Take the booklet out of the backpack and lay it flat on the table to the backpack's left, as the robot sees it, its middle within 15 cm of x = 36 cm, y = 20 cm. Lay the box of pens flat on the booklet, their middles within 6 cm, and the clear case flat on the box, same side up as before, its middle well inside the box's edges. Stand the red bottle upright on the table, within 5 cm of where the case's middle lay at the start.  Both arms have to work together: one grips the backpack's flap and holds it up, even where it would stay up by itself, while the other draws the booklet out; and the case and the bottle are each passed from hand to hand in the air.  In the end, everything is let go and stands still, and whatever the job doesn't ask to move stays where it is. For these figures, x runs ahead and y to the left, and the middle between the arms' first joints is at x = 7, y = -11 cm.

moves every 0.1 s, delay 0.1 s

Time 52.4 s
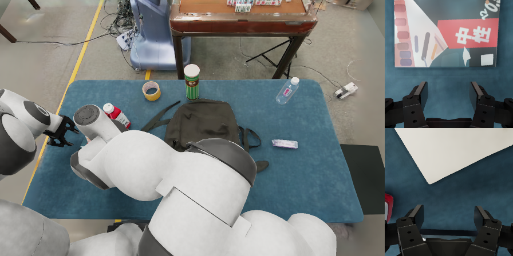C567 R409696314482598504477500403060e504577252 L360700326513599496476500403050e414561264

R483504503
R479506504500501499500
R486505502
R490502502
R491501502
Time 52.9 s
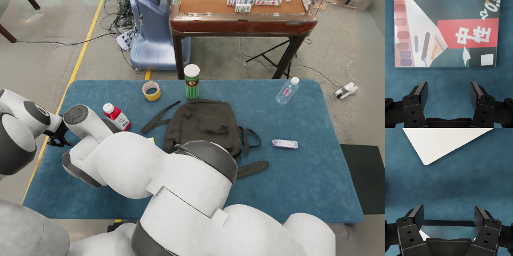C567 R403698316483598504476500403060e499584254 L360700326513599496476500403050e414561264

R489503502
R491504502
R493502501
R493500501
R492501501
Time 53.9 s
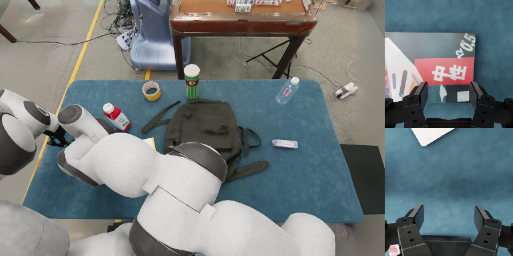C567 R397700317483598504476500403060e496590255 L360700326513599496476500403050e413562264

R498502502501501499470 L492503506500500499500
R497504504502501499470 L483505512500500497500
R496507506503500499474 L475508517500500496500
R496508506503500500482 L475508518499500496500
R496507506503501500491 L483510515
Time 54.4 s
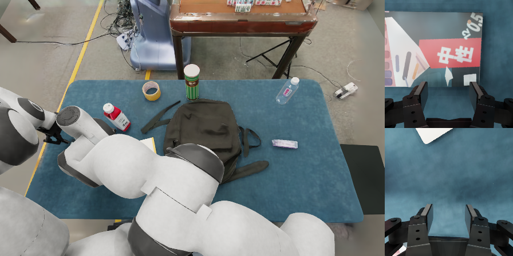C567 R396702319484598507475503403030e495592254 L352703331517598495476500403050e409567269

R496506505503501500500 L489513511
R496506504 L498515504
R497507502 L502515501
R498508502 L512508498
R498508502 L520502496
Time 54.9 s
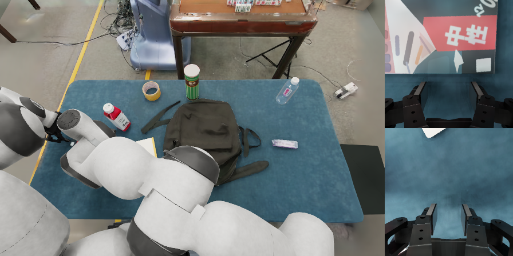C567 R395706320485598510475506403029e493595254 L351710333518598495475499403050e407572273

R498508502 L524498494
R498508502 L526498494
R494504502 L518500496
R490501502 L513499497
R489500502 L510499497
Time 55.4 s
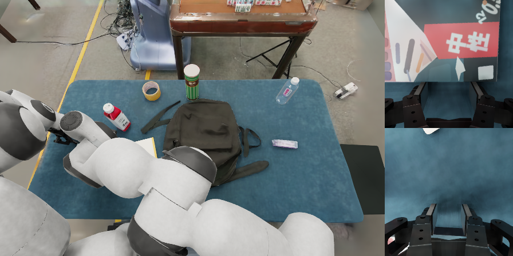C567 R393708321484598510475506403029e492598255 L361709331518598495475499403050e410569271

R490501502 L510499497
R491502502 L510500498
R491501502 L509500498
R492500502 L509499498
R492500502 L509499497
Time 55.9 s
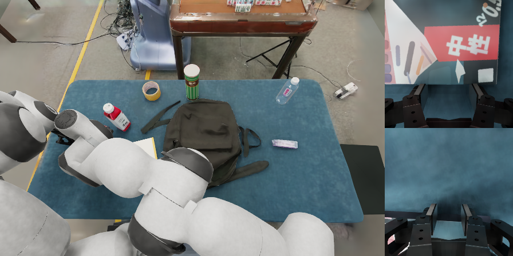C567 R390709322486599509475505403029e491602256 L362709330517598496475500403050e411567270

R493496502 L510497497
R493492502 L510494498
R493485501 L510489497
R493479500 L510486496
R494479500 L510486496
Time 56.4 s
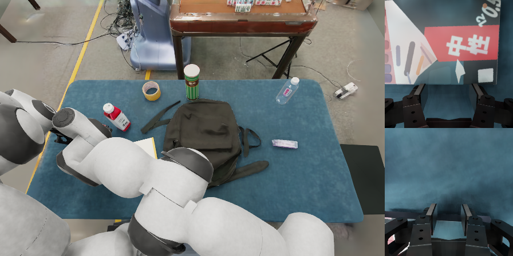C567 R390705322486599509475505403029e491601256 L362705331517599496475500403050e412566269

R494482500 L511488497
R494491501 L511494497
R494495501 L510498497
R493498500 L510501496
R493498500 L510501497
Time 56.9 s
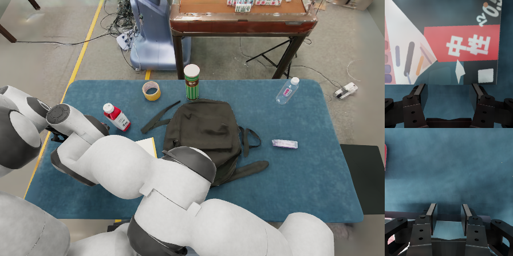C567 R390701322486599509475505403030e493596254 L362702330517598496476500403050e414563266

R493498501 L510501497
R493497501 L510501497
R493497501 L510501497
R493497501 L510501497
R493497501 L510501497
R493497501 L510501497
R493497501 L510501497
R493497501 L510501498
R493497501 L510500498
R501497494502498502500 L517500489499499498500
R509497486502497502500 L525500480499497498500
R517496478501496502500 L532500472500496498500
R518496477501495502500 L534500470500496498500
R509496487501497503500 L525500481500497499500
R510497488501497503500 L526500482499497499500
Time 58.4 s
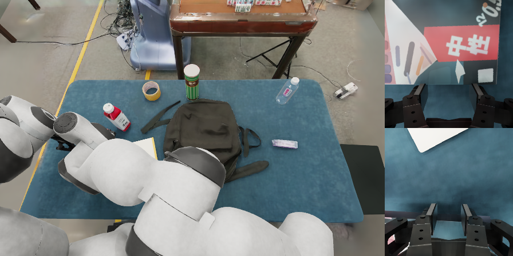C567 R400701313486599509481506402030e497586251 L371702320518598497481500402050e416558260

R514497486501496503500 L530500480499496499500
R511496486500497502500 L528500481499497498500
R512495487501496503500 L529499482500496499500
R515496489501495502500 L532500482500495498500
R513497490501497503500 L530501485500497499500
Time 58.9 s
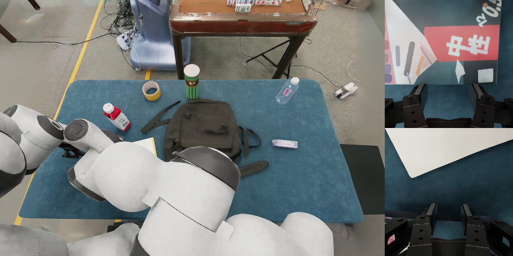C567 R410701307486599508488506401030e502578249 L381702312518598498488500401050e420554253

R515496491500496503500 L532500486500496499500
R517496492500494503500 L533500487499494499500
R514496492500496502500 L531500488500496498500
R515496493501496502500 L532499490500497499500
R517496494501494502500 L534499489500495499500
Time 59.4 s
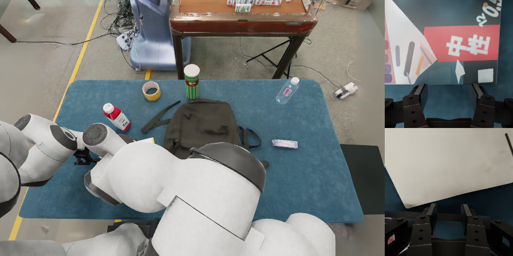C567 R421701303485599507495506400030e509570248 L391702306518598499495500400050e423551247

R515497495500496502500 L532499492500496499500
R517496496500496503500 L534499493500496499500
R517496496500494503500 L534500493499494498500
R515497497500496502500 L531500494500496499500
R517496496501496502500 L534499495501496500500
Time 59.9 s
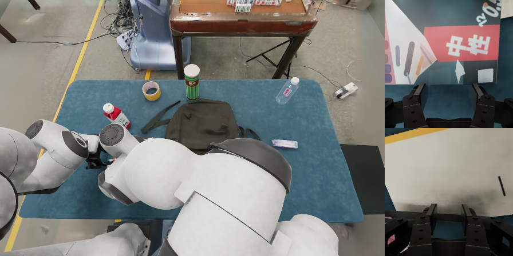C567 R435701302484599505503505400030e515565249 L406702302518598501503500400050e426549242

R516496495501494502500 L534499492500494499500
R514497496500496502500 L531499494499496499500
R516496497500496502500 L533498496500496499500
R513496496500495502500 L530499495500495499500
R514497495500496502500 L531499494500496499500
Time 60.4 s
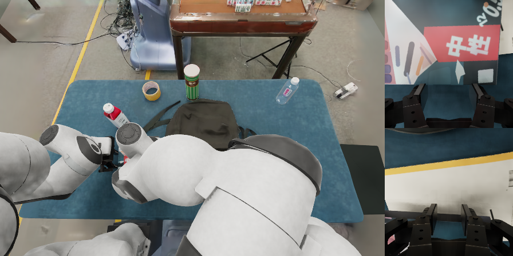C567 R446701301484599504512505401030e521561249 L417702299519598502512500401050e429547239

R511498495500496503500 L528499496500496500500
R505499496500496503500 L522500497500496499500
R506500496500497502500 L523500497500497499500
R504499496 L521500499
R498498496501498501500 L515499499500498499500
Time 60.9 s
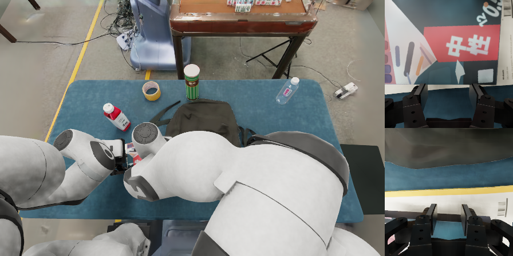C567 R455702301483599503516505401030e525559249 L426703297518598503517500401050e432547238

R495500496 L512502500
R494503496 L510504500
R493505497 L509506501
R492506498 L509506502
R492506498 L509506502
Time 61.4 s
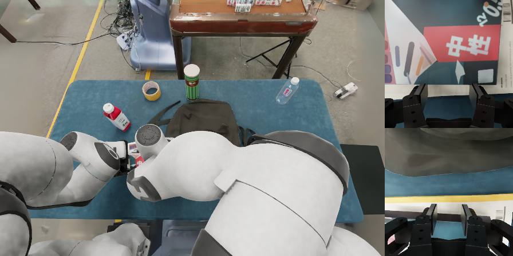C567 R456704301484599503518506402030e525559250 L427706296518598503518500402050e433548240

R492503498 L509504502
R492500497 L508501502
R491498497 L507499502
R491498497 L507498502
R491498497 L507498502
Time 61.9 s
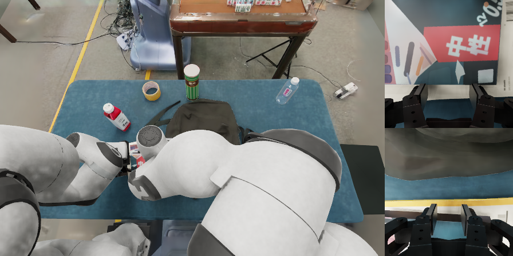C567 R456706301484599503518506402030e525560251 L427707296518598503518500402050e433548242

R491498497 L507498502
R491498497 L507498502
R491498497 L507498502
R491498497 L507498502
R491498497 L507498502
R491498497 L507498502
R491498497 L507498502
R491498497 L507498502
R491498497 L507498502
R501495499500499502532 L498495501500500499512
R510493501500499502532 L489492500500500499512
R517474507500500502529 L490479502500499499510
R520459513500500500521 L494468504
R521451516499500500513 L504462505
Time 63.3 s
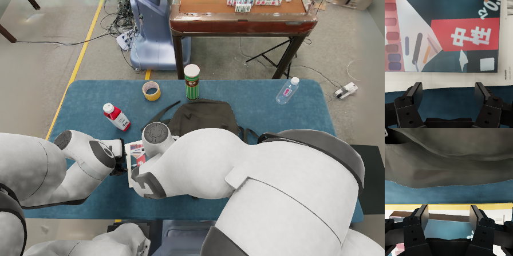C567 R462697304482598503518507402058e531556248 L424700298519598504519500402062e432547235

R524457516 L506464505500500499500
R529476515500501501500 L515473505499501499500
R530486514 L524478507500502499500
R531495511500501501500 L532486508500502499500
R532497512499502501500 L534491507500502498500
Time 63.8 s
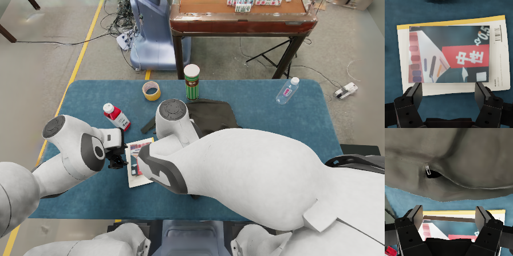C567 R476683312481598503516506402062e542549239 L433686302520598503516500401063e433545218

R533499513499502501500 L535493506500502498500
R533499513499502501500 L535492508500502498500
R531499512 L535492507500502498500
R532499512500502501500 L535493507500502497500
R532499512500502502500 L534494507501502498500
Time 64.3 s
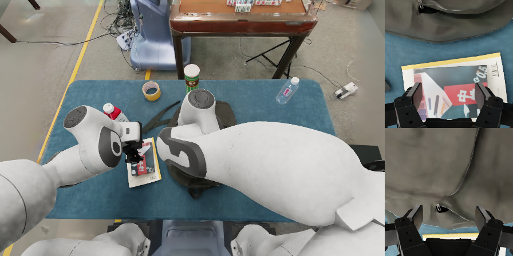C567 R493683319480598503512505401062e547548238 L451682306524597502511500401063e434545217

R533500512500502502500 L535494507500502498500
R533500512 L535493508500502498500
R532499511499502501500 L534493508500502498500
R532499510 L533494508500502498500
R533499510499502501500 L534494506500502498500
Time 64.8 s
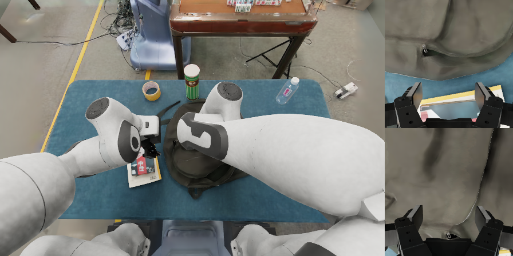C567 R511683325478598503508505400062e551548238 L469678309527596501506500400063e436545220

R533501509 L535493507500502498500
R532501508500502502500 L535493507500501498500
R533501507 L534494508500501498500
R535501506500502501500 L533494508500502498500
R534502505499502501500 L519497504
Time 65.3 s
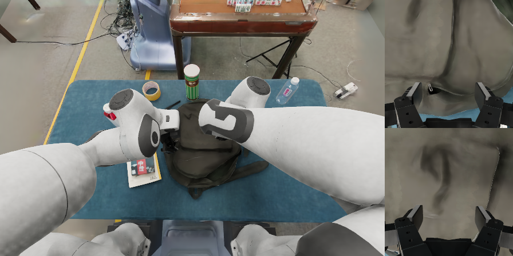C567 R529684329476597503503504400062e554548239 L486675313530595501502500400063e439545223

R533502504 L506499501
R534502503500502502500 L497501498
R535503503
R534504501499502501500
R534505501
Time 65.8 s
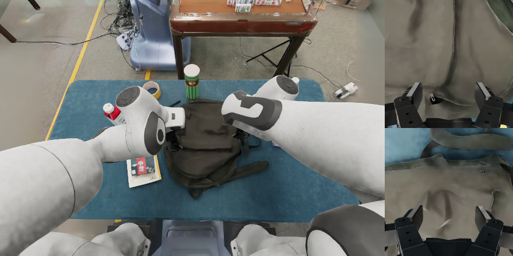C567 R547685330475597503499503400062e558548240 L488675313530595500502500400063e439545225

R534504501500501501500
R535504499500502501500
R535505497
R534505497499501501500
R534506497499502501500
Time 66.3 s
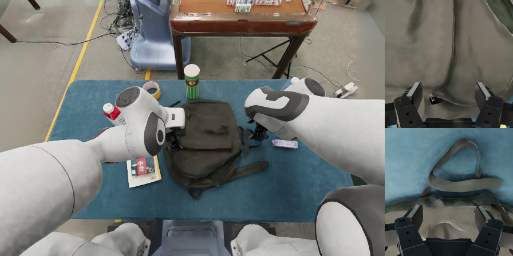C567 R565688329474596503497502400062e562549242 L488674313531595500502500400063e439545224

R534505496
R533505495500501501500
R533505494500502501500
R534506495500502502500
R534506495
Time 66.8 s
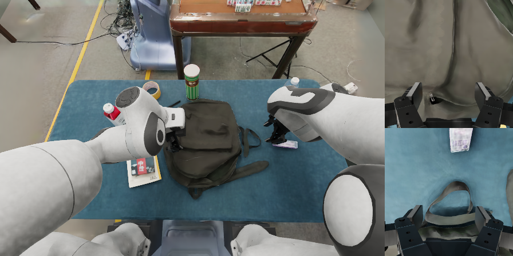C567 R583690325472596504493502400062e565550245 L488674313531595500502500400063e439545224

R534506496500501501500
R534505496499502501500
R533505495
R534505495500502501500
R520504498
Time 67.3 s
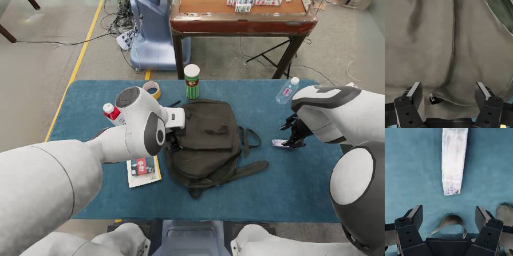C567 R601693322471596504489501401062e570552249 L488674313531595500502500400063e439545224

R516503497
R516503499500500501500
R522504497
R515503498
R508502500500501500500
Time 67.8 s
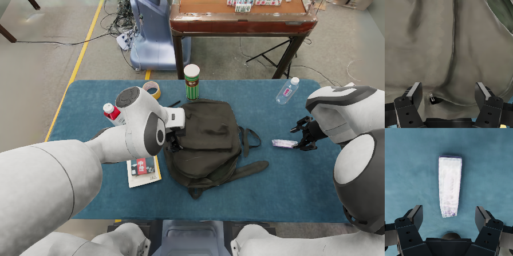C567 R611694320470595504488500401062e573553252 L488674313531595500502500400063e439545224

R507501501
R511502499
R510502499
R507502499
R506502500500501501500
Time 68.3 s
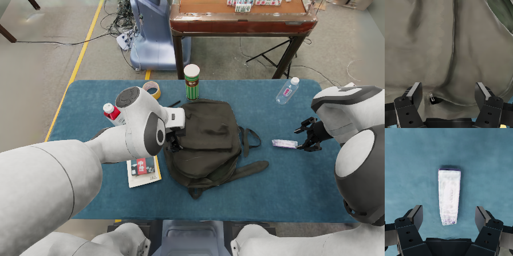C567 R614695320470595504488500401062e574554253 L488674313531595500502500400063e439545224

R507502499
R508501499
R504501500
hold
hold
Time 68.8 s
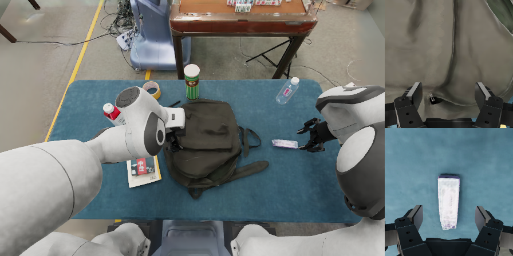C567 R617695319469595504487500401062e575555255 L488674313531595500502500400063e439545224

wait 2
R499510501
R498519501
R499516501
R500512501
R500508502
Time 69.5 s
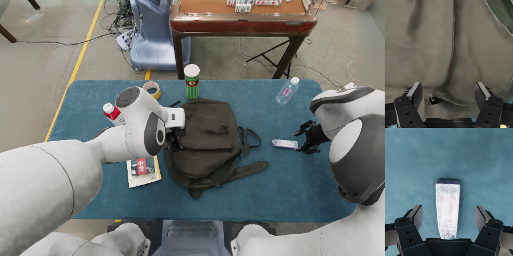C567 R616701320469595504487500401062e576558259 L488674313531595500502500400063e439545224

R499513500
R500511500
R500507501
R501504501
R501507500
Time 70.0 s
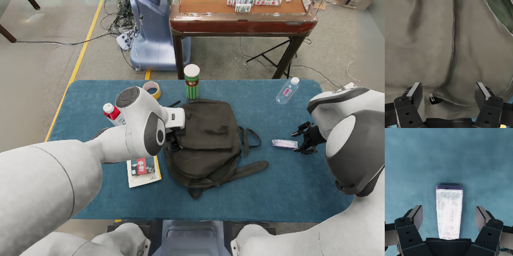C567 R616706319469595504487500401062e577560262 L488674313531595500502500400063e439545224

R501508500
R500508501
R500506500
R500503500
hold
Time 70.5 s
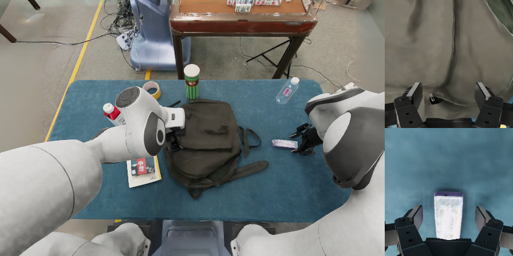C567 R616709319469595504487500401062e577561264 L488674313531595500502500400063e439545224

hold
hold
hold
R500500500500500500460
R500500500500500500460
R500500500500500500460
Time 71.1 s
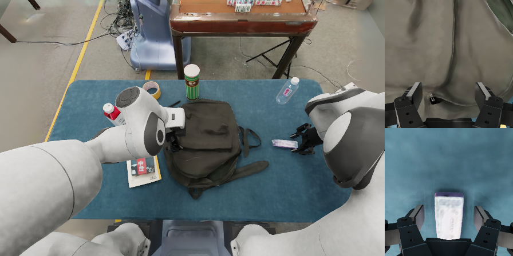C567 R616709320469595504487500401050e577561263 L488674313531595500502500400063e439545224

R500500500500500500460
R498487500500499500460
R497474499500499500467
R483462497499499500469
R472460495499499500469
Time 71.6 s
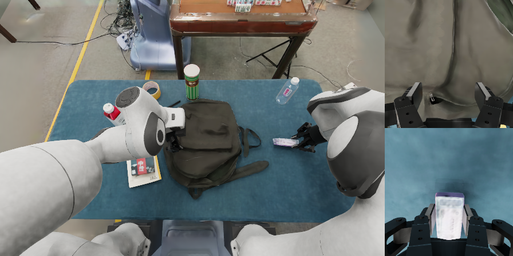C567 R614700320469595505488501401031e575557257 L488674313531595500502500400063e439545224

R462464495499498499469
R462467495
R467474495499499500490
R470480495499498500490
R472486497
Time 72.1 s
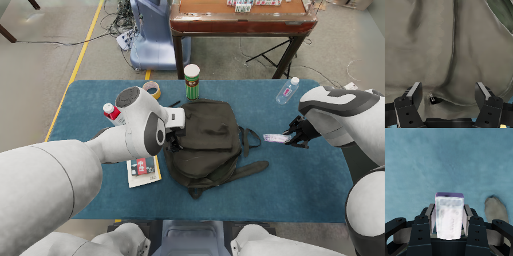C567 R595684318469595503491500400031e569548239 L488674313531595500502500400063e439545224

R469487497500499500490
R467489496500499500490
R468492496500499499490
R467495497499498499490
R466497498
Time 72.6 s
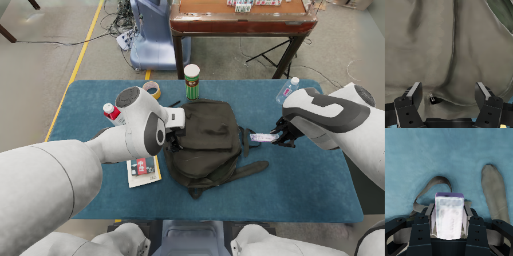C567 R578679317469595502494500400031e565546229 L488674313531595500502500400063e439545224

R467497498
R466497498501499500490
R465497497
R465497497500499500490
R466497498
